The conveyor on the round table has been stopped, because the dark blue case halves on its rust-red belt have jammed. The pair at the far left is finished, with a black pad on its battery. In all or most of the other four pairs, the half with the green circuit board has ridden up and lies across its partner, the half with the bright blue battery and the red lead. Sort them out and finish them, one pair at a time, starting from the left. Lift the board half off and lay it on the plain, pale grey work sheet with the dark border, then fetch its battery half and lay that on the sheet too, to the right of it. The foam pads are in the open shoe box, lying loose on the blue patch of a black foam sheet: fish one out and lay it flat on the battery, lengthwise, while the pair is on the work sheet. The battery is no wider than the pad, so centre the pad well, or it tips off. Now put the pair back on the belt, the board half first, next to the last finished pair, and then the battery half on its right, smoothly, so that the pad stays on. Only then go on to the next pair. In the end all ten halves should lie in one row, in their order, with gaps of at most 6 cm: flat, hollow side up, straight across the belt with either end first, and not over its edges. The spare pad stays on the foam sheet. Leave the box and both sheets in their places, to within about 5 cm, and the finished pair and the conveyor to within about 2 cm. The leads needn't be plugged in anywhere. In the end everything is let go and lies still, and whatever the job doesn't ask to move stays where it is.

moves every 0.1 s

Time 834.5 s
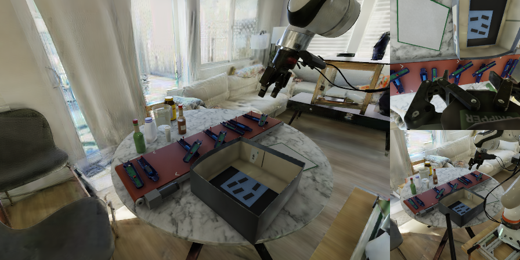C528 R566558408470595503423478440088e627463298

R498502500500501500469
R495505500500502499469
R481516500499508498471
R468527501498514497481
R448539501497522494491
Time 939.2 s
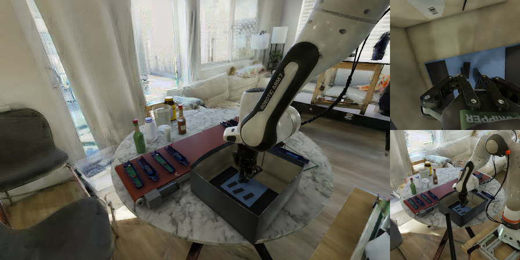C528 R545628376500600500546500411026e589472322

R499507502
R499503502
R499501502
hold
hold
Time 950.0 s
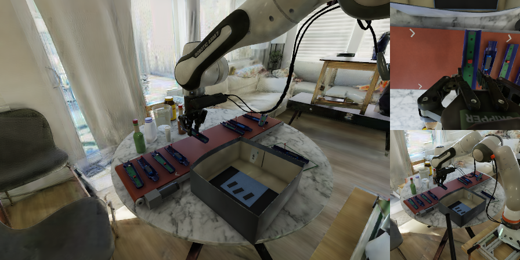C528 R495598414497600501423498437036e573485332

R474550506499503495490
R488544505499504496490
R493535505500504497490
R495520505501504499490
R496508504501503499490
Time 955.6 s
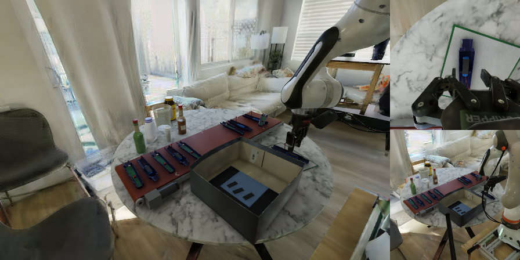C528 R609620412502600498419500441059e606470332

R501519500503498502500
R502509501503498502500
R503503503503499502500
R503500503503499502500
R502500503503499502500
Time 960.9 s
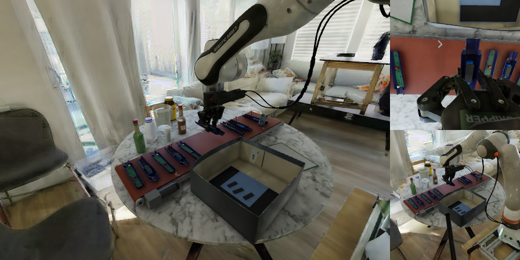C528 R514598420498600500423498437038e580481332

R460556509500504497490
R473545509501504498490
R483534509502504499490
R491518507502504499490
R495506505502503499490
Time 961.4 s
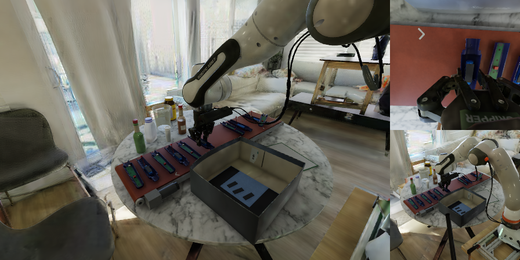C528 R506615422500600499423500437038e570492338

R496502504501503500490
R497503503501503500490
R498505502501503500490
R499506502501503499490
R499505502501503499490
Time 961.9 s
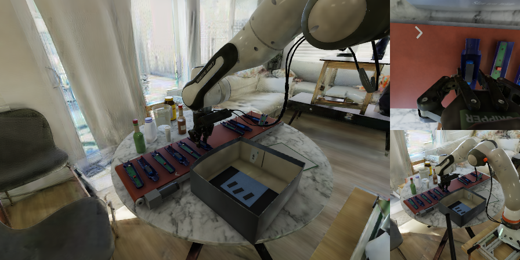C528 R506617422500600499422500437038e569494339

R498503502501503500490
R498501502501503500490
R498498502501503500490
R499497502502503500490
R498496502502503500490
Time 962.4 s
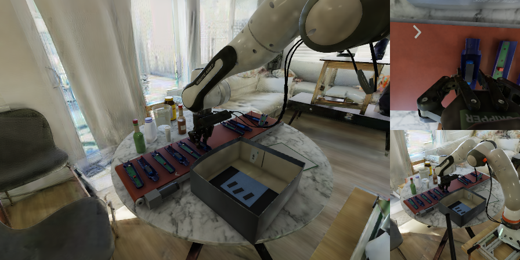C528 R505619422500600499422499437038e568495339

R499496501
R500497500
R500497499
R500497499
R501497499
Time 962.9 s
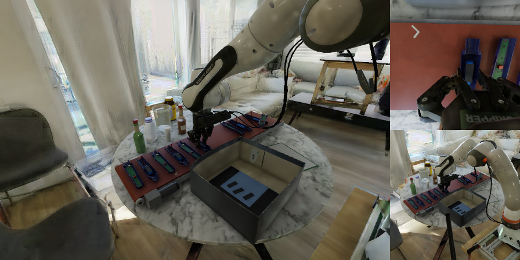C528 R505619423499600500420499440038e568495339

R501498499
R502498499
R503498500
R503498500
R503498500
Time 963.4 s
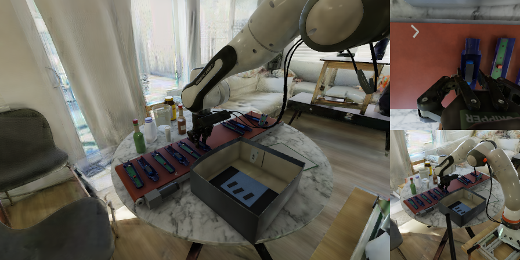C528 R504618422500600501420500439038e568494339

R503499500
R503500499
R503500499
R503500499
R503500499
R502500498
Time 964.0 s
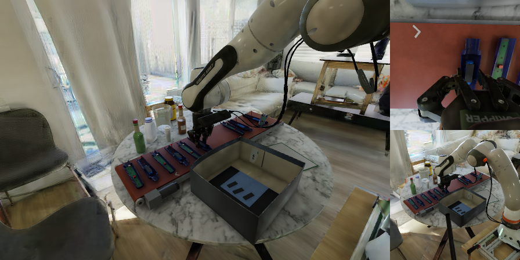C528 R505618423500600501420501440038e568494339

R501500498
hold
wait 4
R500501501
R500503500
R500503500500500500522
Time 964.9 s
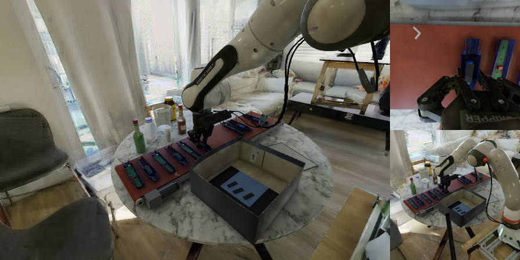C528 R505618422500600501420501439038e568494339

R499503501500500500521
R499500501500499500521
R499497501500499500515
R501487503500500500506
R503477505
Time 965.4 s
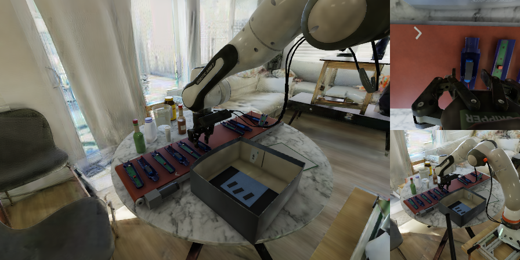C528 R505617423500600501420501439059e569493339

R515471516
R526469525
R543478540498501499484
R555487553497500500484
R563496563497500500487
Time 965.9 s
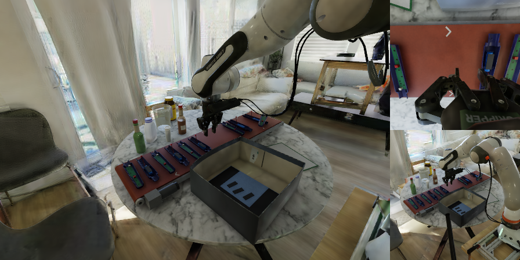C528 R519607435501600503418502442044e574490341

R565501568
R561503569497500500500
R555506569
R543515562497499501500
R533523554498499502500
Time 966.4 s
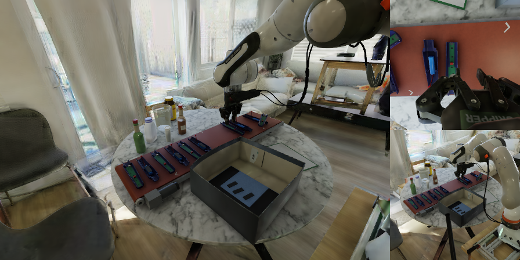C528 R546606458502600503416503446042e582494352

R516527538497498502500
R504527526497497502500
R493520515497497503500
R489513509497497503500
R488508506497497504500
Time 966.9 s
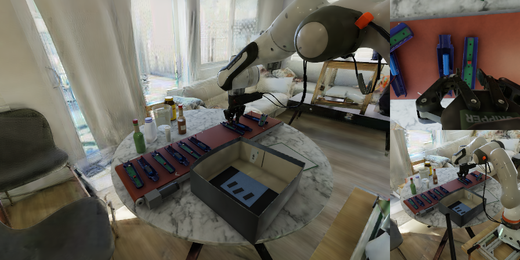C528 R552612465504600503416504446042e582501358

R490506505497497504500
R491506504497498504500
R491507504497498503500
R493506505498498503500
R494504505
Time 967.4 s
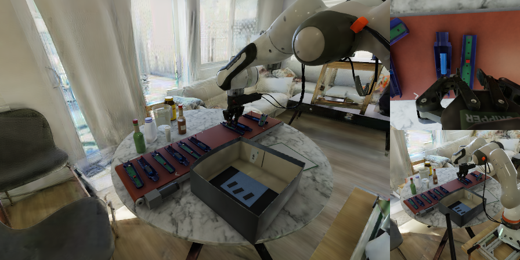C528 R550613466501600500417501444042e582502359

R496502504
R498499502
R499498500
R499498499
R500498498
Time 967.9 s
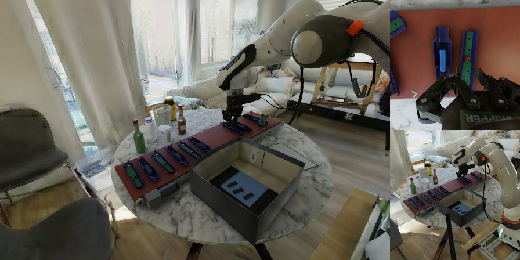C528 R549613467500600500417500444042e582504360

R501499498
R501499498
R501499498
R501499498
R501499498
R501499498
R501499498
R501499498
R501499498
R501499498
R501499498
R501499498
R501499498
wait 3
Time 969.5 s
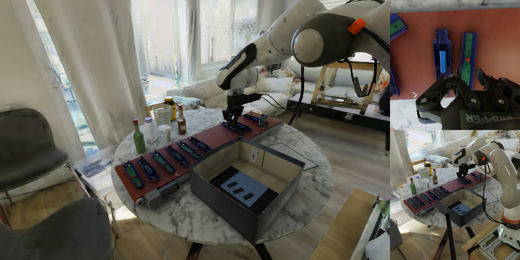C528 R550613466500600500417500444042e582503360

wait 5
R500500502
R500504502
R501507502
R501513502
R500519503
R499518504
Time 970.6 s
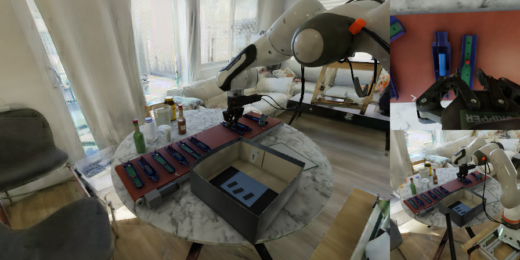C528 R550615465500600499417500444042e582503359

R498517505
R497513506
R497509506
R496507506
R496506506
R496506506
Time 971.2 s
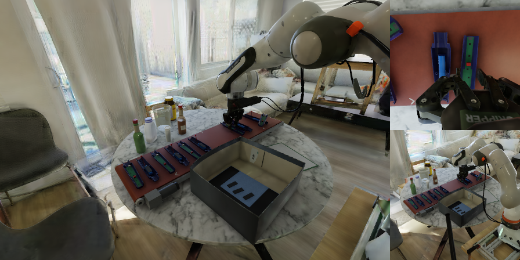C528 R550617465501600499417500444042e582504360

R496506506
R497506505
R498505505
R498503504
R498500504
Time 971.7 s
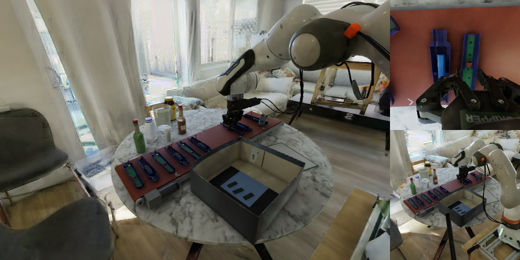C528 R550619466501600500417501444042e581505360

R499499503
R499498503
hold
hold
hold
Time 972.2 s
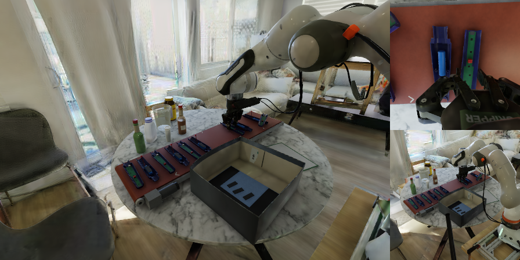C528 R549619467500600501417501444042e581506361

R501501498
R500500498
R500500498
R500499498
R501499498
R501499498
R501499498
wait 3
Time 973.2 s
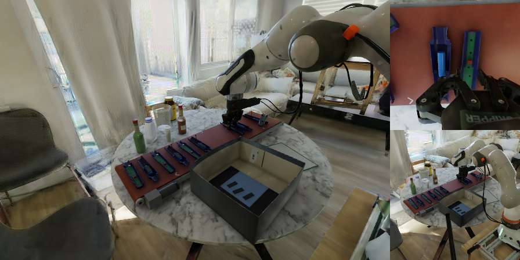C528 R549619467500600500417500444042e582506361

R500499500500499500460
R500498500500499500460
R500498500500500500460
R501498500500500500465
R501496499500500500465
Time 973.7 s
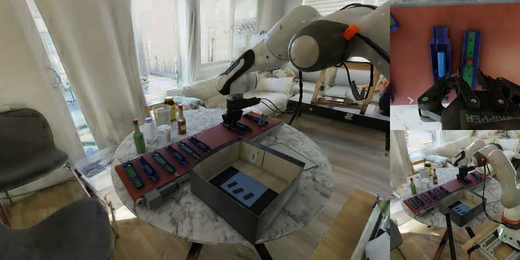C528 R549619467500600500417500444035e582505361

R501494499500500500465
R505483493
R509473487
R520466472
R531464458500499499490
R542472442500498498490
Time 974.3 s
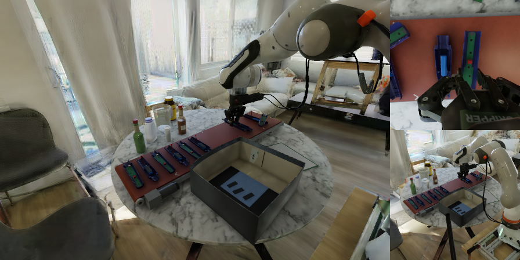C528 R553611463499600499417498444035e584498357

R548481432501497498490
R551490426502497498490
R552495423502497498490
R552497422503497499490
R552497423503497499490
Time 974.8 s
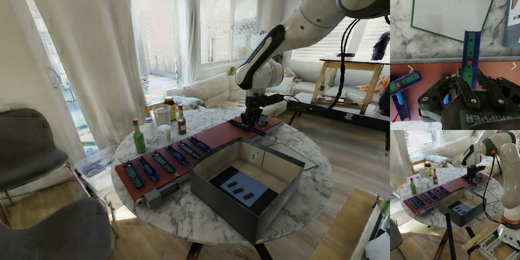C528 R569608441500600498418498442035e592481344

R551507424503497499490
R550517425503497500490
R546531429503497500490
R543539434504497500490
R533537448504497500490
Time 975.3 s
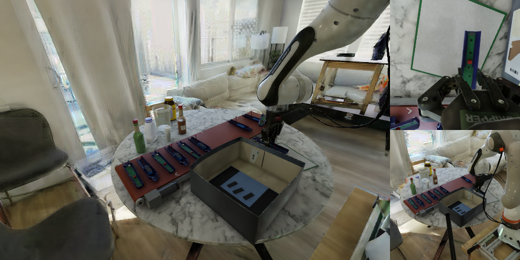C528 R585619417501600497420499440035e599473335

R525532462504498500490
R514519478503499501490
R507510490503500501490
R503507498503500501490
R502508501504500501490
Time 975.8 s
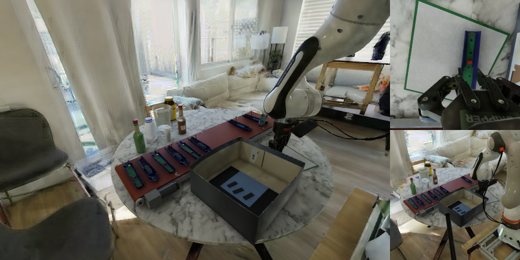C528 R590625409500600497421499439035e600473335

R502509501504500501490
R503510500503500500490
R504508500
R504505501
R503503502503500500490
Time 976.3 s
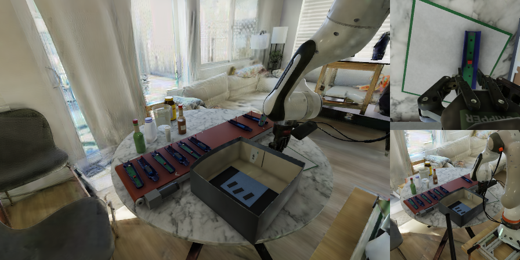C528 R590627409500600497421499439035e599474336

R502502502503500500490
R502502502503500500490
R502502502503500500490
R503502501
R502502499
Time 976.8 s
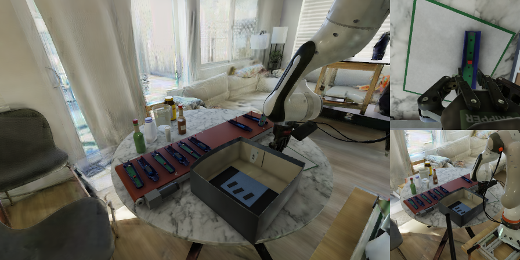C528 R590628409500600500421500439035e599474336

R502501499
hold
hold
hold
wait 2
R499500500
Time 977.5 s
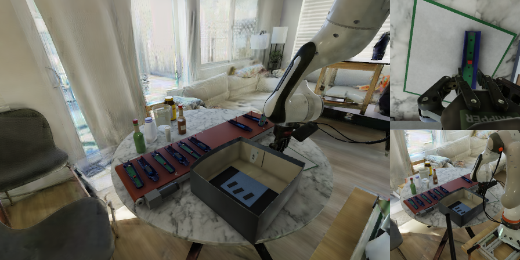C528 R590628409501600500421500439035e599474337

R499500500500500500517
R499501500500500500517
R500496501500500500517
R500492501500500500510
R497475509
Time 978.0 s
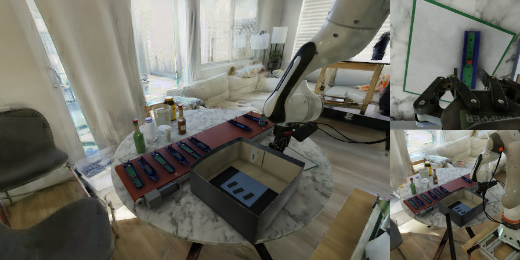C528 R590628409500600500421500439052e599474336

R493457516
R485448534500502500500
R478444548499503500500
R472459564498504499507
R469475574497504497507
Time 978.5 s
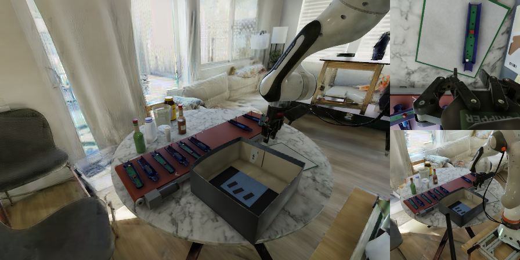C528 R582611425496600503421499439056e601473334

R468492582497504496506
R468505587497505495500
R466513589497505495500
R465515589496505496500
R467517579496505497500
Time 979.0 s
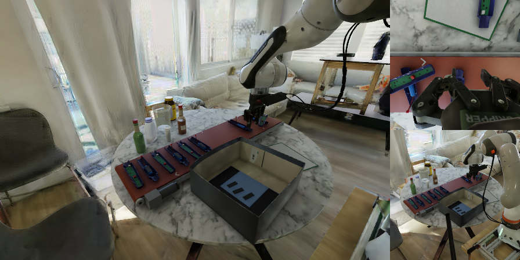C528 R571608454498600503420500440059e592485348

R471517570497505497500
R480517550497504497500
R486515533497504497500
R491511518497503497500
R494506509497503498500
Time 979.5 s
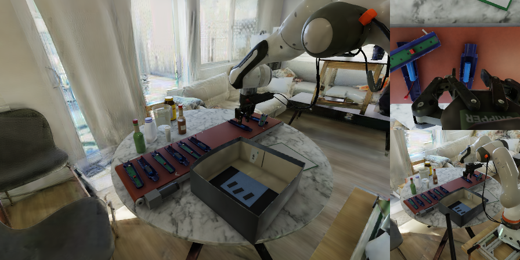C528 R565613469499600503419501441059e588499360

R496502504497503498500
R497501501497503498500
R498501500497503498500
R498501499497503498500
R499502500498503498500
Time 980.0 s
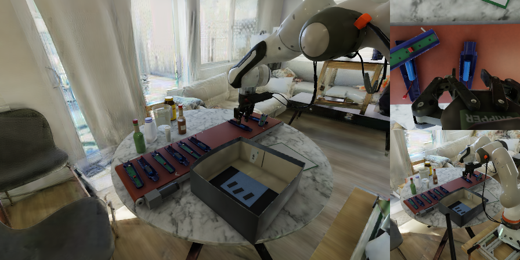C528 R564613470499600501418500443059e587501361

hold
R501501501
R502500500
R503499500
R503499500
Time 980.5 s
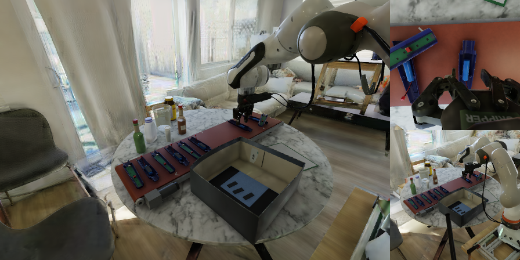C528 R564613470500600500417500444059e587502361

R503499500
R502499499
R502499499
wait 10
R499503499
R499506500
R497513501
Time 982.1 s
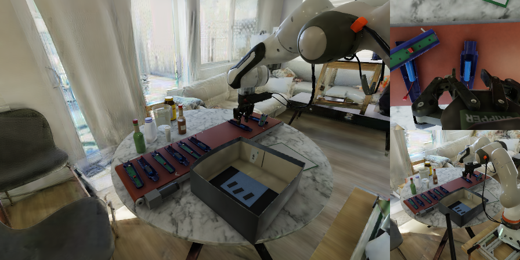C528 R565614470501600500417501444059e587502361

R496520503
R495520504
R494519506
R493513508
R492509510
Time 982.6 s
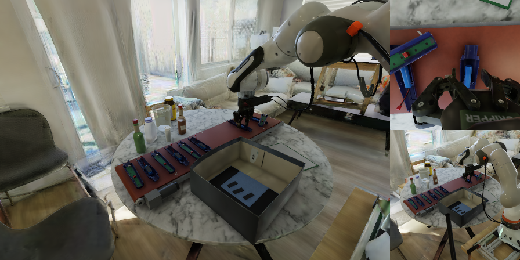C528 R565618469502600498417501444059e586504362

R492506510503500502500
R492505510503500502500
R492505510502500502460
R492505509502500502460
R493505508502500502460
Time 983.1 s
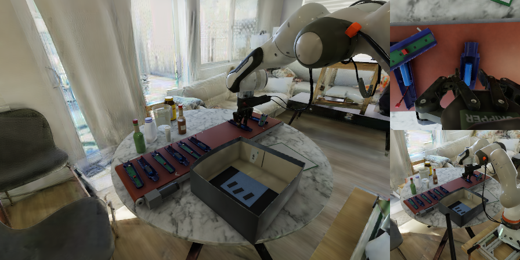C528 R564618470502600499418501443042e586505363

R495504506501501502460
R498500504501501502463
R499498502500501501463
R505488494500500501463
R511478486
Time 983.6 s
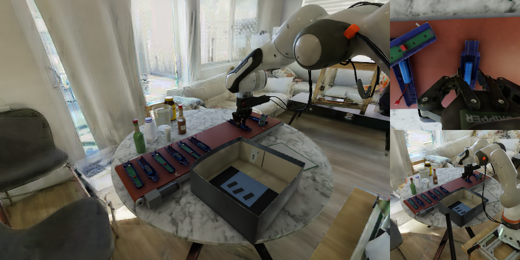C528 R564618471501600501417501444037e587504362

R525472468
R539467449499499501490
R554472429499497500490
R562478413499495500490
R565485402499494499490
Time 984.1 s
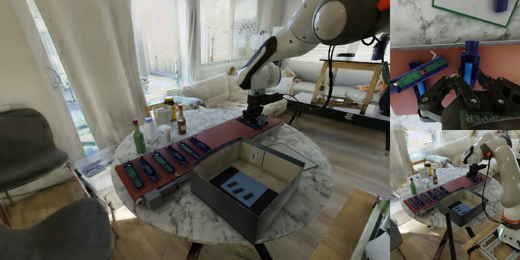C528 R577612460500600502416501445037e592491354

R565489396498494500490
R564497395498494500490
R563504396499494501490
R558518402499493501490
R553528407499493501490
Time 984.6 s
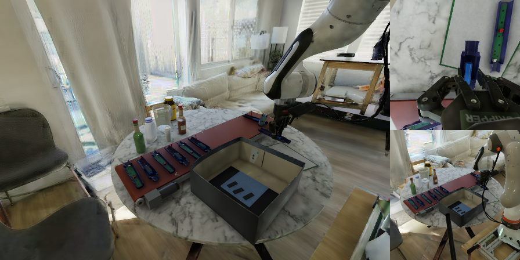C528 R600617431501600501418501443037e601476341

R541530424500494501490
R531527441500495501490
R516516461500496502490
R506507475500496503490
R500503484500496503490
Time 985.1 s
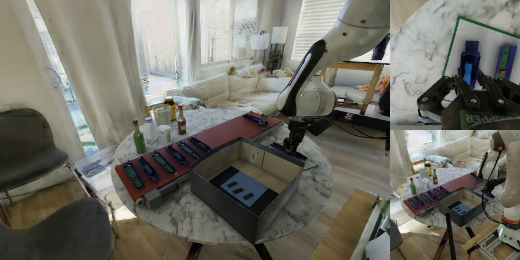C528 R610626416502600500419502441037e604475339

R499503488500497503490
R500504489500497502490
R501505489500497501490
R502504489500497501490
R502502489
